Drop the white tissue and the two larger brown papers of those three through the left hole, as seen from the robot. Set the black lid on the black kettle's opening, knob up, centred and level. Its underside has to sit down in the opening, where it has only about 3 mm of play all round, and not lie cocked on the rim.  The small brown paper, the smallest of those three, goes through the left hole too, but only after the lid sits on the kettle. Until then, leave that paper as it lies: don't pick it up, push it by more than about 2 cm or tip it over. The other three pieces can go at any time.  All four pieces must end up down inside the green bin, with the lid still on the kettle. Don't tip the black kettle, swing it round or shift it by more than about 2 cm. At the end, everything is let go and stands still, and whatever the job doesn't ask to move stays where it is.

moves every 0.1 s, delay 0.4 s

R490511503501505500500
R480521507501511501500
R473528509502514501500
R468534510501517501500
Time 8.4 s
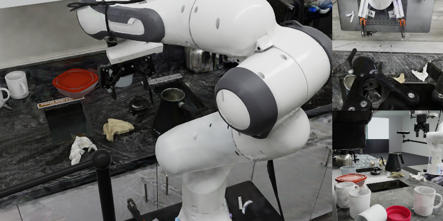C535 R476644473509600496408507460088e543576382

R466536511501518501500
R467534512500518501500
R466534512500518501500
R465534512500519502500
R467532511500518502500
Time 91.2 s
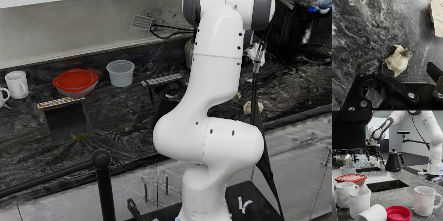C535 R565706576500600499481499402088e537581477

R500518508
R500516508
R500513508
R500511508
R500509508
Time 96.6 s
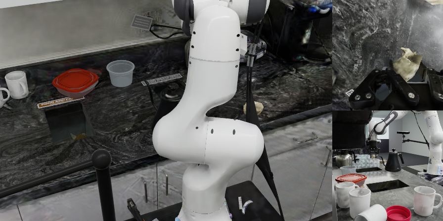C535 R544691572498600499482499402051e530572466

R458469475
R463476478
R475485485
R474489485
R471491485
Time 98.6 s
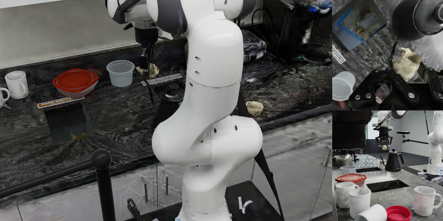C535 R483666544501600497483498401051e517562436

R465523495502502502490
R461528495502503502490
R466525498502502502490
R465529500
R464532501
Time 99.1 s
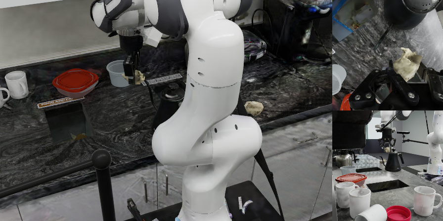C535 R471670538502600498483498401051e515562436

R461536500
R467531502
R467533502
R467533503
R463535503
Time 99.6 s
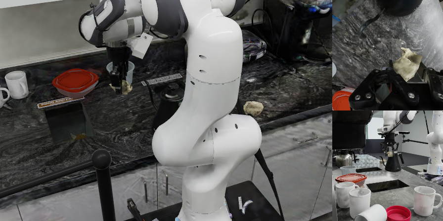C535 R460677533500600498482498402051e513563439

R468530504
R464530505
R461529506
R455531507
R461526508
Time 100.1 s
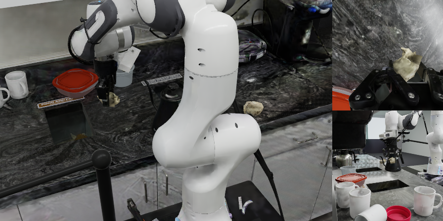C535 R449687529499600498482498402051e510565446

R458526509
R455526511
R451526511
R456524510
R459522511
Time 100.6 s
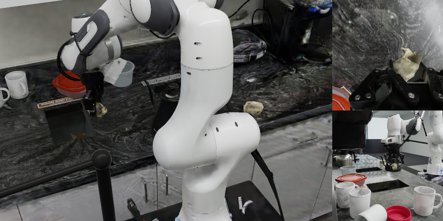C535 R438695526500600498482498402051e506568453

R464520512
R467517513
R471516513
R475515512
R479514512
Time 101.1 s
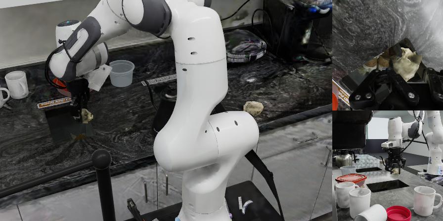C535 R425701525500600498482498402051e501572460

R481514511
R483513511
R484513511
R484513510
R487512510
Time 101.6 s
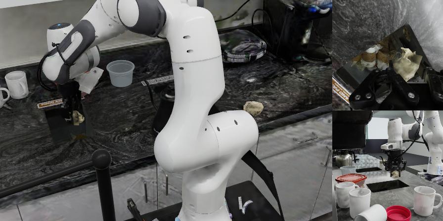C535 R417703526499600498482497402051e497576464

R490512510502501498490
R493511510502501498490
R495510511502501498490
R495510510502501498490
R495510510502501498490
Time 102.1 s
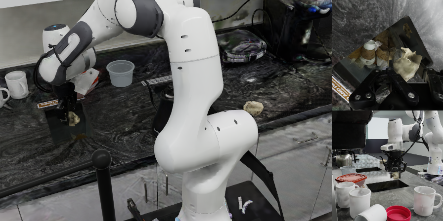C535 R414704526498600498482497402051e496577465

R495509508
R496507505
R497504503
hold
R501498500
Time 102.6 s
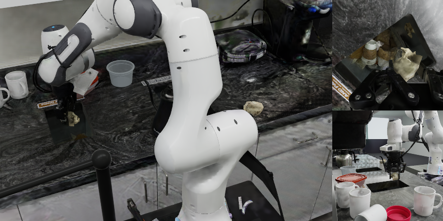C535 R413705528499600499481499402051e494578466

R502497499
R502497499
R502497498
R502497498
R502497498
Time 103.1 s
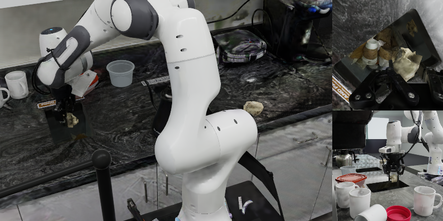C535 R412707529500600499481499402051e493580468

R502497498
R502497498
R502497498
R502497498
R502498498
R502499498
R502500498
R502501498
R501501498
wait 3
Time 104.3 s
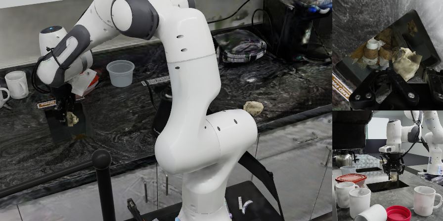C535 R412707529500600499481499402051e493580468

hold
R499500500500500500538
R499499500500500500538
R499498500500500500538
R499496500500500500529
R504485490500500500515
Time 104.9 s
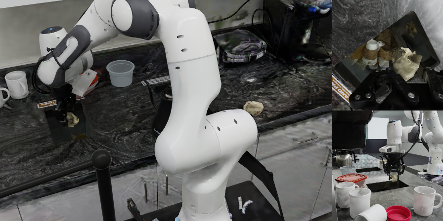C535 R412707529500600499481499402051e493580467

R508475479
R513466469
R517460462
R515469470
R512480480
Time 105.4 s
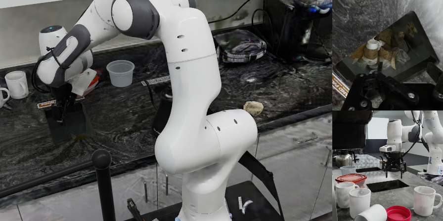C535 R412705528500600500481500402088e494579466

R507492490
R503500495497501501500
R500503497497501502500
R498502498497501502500
R497501498497500502500
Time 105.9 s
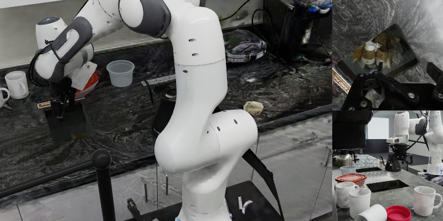C535 R416694519501600502482503402088e499571456

R496500499
R496500500
R497500501
R498500501
R498500502
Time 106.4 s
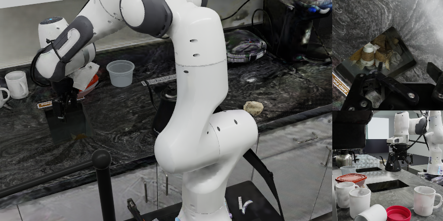C535 R417694518501600500480500402088e499570455

R498500502
R498500502
R498500502
R498501501
R498501501
